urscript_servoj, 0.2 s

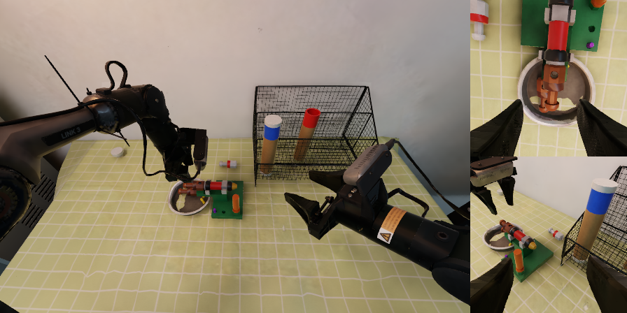R joints 34 54 -21 -9 -10 2, 242 -102 226, 72 60 -36, 66 -75 7, 67. L joints -17 104 -82 -12 65 77, 357 161 141, 8 -16 -98, -100 -4 -7, 48. Camera 20 22 548, 69 2 -73, 1 -100 -2
servoj([0.5943, 0.9456, -0.3676, -0.1504, -0.1768, 0.0342]) # right
rq_move(83) # right
servoj([-0.3011, 1.8203, -1.4310, -0.2091, 1.1400, 1.3382]) # left
rq_move(133) # left

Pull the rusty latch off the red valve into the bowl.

servoj([0.6113, 0.6414, -0.3191, -0.0815, 0.0987, 0.0442]) # right
rq_move(77) # right
servoj([-0.2843, 1.9090, -1.5085, -0.2406, 1.2268, 1.4528]) # left
rq_move(136) # left
